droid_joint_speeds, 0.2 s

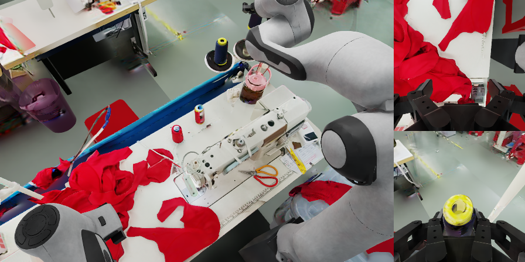R joints -9 8 -15 -105 -21 157 -16, 690 -557 453, 59 -43 -68, -58 -82 1, 39. L joints 1 -40 0 -154 0 113 45, 324 265 297, -3 1 -100, -100 0 3, 85. Camera 143 91 1037, 40 -28 -88, -57 -82 0

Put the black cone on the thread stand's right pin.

[0.03, 0.05, -0.05, -0.12, -0.11, 0.17, 0.13, 1.00, 0.00, 0.00, 0.00, 0.00, 0.00, 0.00, 0.00, 0.00]
